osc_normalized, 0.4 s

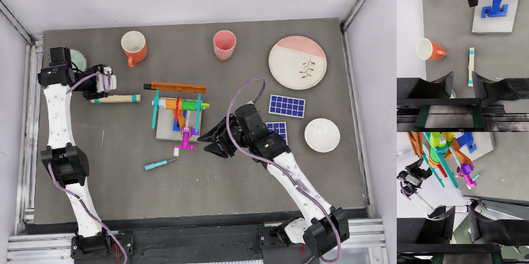R 277 -43 230, 29 66 -69, -59 -45 -67, 33. L 507 265 147, 20 -70 -69, -96 -1 -27, 47. Camera -14 -11 1441, 26 -1 -97, -5 -100 0

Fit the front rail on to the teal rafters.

[-0.043, -0.044, 0.001, 0.008, 0.038, -0.002, 0.23, 0.043, 0.010, -0.161, -0.016, -0.007, 0.007, -0.12]
